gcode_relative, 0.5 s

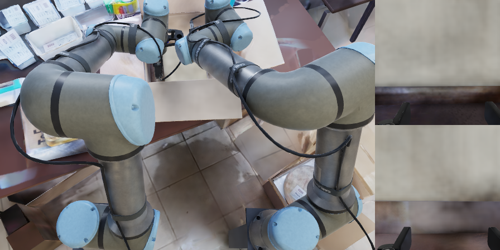R 623 -91 74, -2 -4 -100, 99 15 -3, 87. L 590 129 76, -3 6 -100, -99 -15 2, 87. Camera -46 -9 1005, 39 1 -92, 3 -100 0

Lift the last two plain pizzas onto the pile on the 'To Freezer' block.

T1 G91 G1 X-1.8 Y1.8 Z-42.1 A0.6 B0.0 C0.0 S87.6
T2 G91 G1 X-0.8 Y-1.2 Z-42.2 A-0.4 B-0.1 C0.0 S87.6
